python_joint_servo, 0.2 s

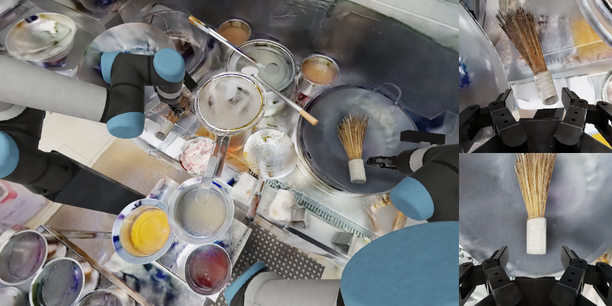R joints -205 -74 117 -145 -78 -46, 577 -511 279, 27 11 -96, 38 -92 0, 69. L joints -231 -75 117 -118 -76 -39, 422 231 246, 3 34 -94, -24 -91 -34, 64. Camera 140 -200 929, 32 19 -93, 51 -86 0
right.servo_j([-3.579, -1.286, 2.049, -2.536, -1.353, -0.803])
right.gripper.move(0.069)
left.servo_j([-4.037, -1.310, 2.050, -2.052, -1.329, -0.678])
left.gripper.move(0.064)

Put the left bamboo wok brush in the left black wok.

left.servo_j([-4.221, -1.312, 2.206, -2.124, -1.155, -1.024])
